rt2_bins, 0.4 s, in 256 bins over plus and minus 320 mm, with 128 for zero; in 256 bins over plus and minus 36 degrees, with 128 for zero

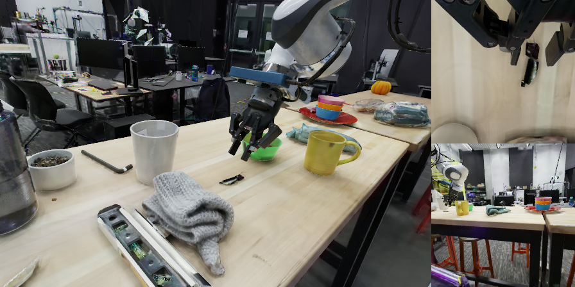R 467 215 64, -8 56 -83, -99 -11 2, 35. Camera 118 571 295, 71 -58 -39, -60 -80 8

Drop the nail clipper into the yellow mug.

0 127 128 124 128 128 128 148
